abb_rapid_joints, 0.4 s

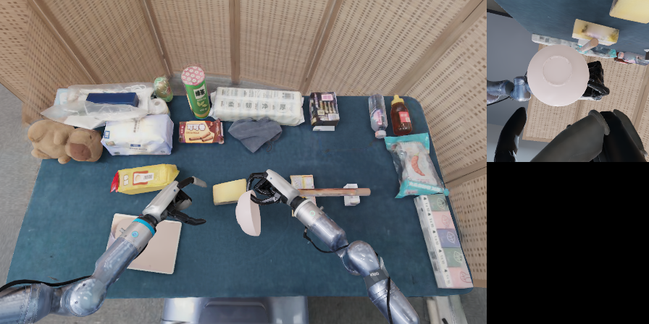R joints 19 -112 64 -78 -48 -13 -19, 417 -23 150, -31 95 -7, 95 31 8, 2, tips -19 102 100, -44 115 129, -43 84 83, -61 79 77, -73 80 61. L joints -38 -74 -18 -116 38 51 -5, 376 92 178, 5 -98 -18, 97 9 -21, 91, tips 20 77 135, 31 157 141, 29 76 82, 46 81 73, 59 83 56. Camera 231 -15 860, 37 1 -93, 4 -100 1
T_ROB_R: MoveAbsJ [18.9,-111.7,64.4,-77.7,-47.8,-12.8,-19.3], vmax, fine, tool0;
T_ROB_R: g_MoveTo 2.5;
T_ROB_R: Set_thumb [-18.7,102.1,100.2];
T_ROB_R: Set_index [-44.2,114.5,128.8];
T_ROB_R: Set_middle [-43.1,84.2,82.6];
T_ROB_R: Set_ring [-60.7,79.4,76.5];
T_ROB_R: Set_little [-72.5,80.1,61.0];
T_ROB_L: MoveAbsJ [-38.4,-74.2,-17.5,-116.3,38.5,50.7,-5.5], vmax, fine, tool0;
T_ROB_L: g_MoveTo 91.2;
T_ROB_L: Set_thumb [20.5,77.0,135.1];
T_ROB_L: Set_index [30.9,157.0,140.7];
T_ROB_L: Set_middle [28.6,75.8,81.8];
T_ROB_L: Set_ring [46.1,81.5,73.0];
T_ROB_L: Set_little [59.3,82.8,56.1];

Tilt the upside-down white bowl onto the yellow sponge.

T_ROB_R: MoveAbsJ [18.9,-120.6,75.7,-66.2,-41.3,-23.3,-20.3], vmax, fine, tool0;
T_ROB_R: g_MoveTo 0.2;
T_ROB_R: Set_thumb [-18.8,102.1,100.3];
T_ROB_L: MoveAbsJ [-44.4,-83.9,-22.3,-105.2,34.1,41.6,-13.3], vmax, fine, tool0;
T_ROB_L: g_MoveTo 83.2;
T_ROB_L: Set_thumb [20.1,79.2,133.7];
T_ROB_L: Set_index [31.5,154.2,141.2];
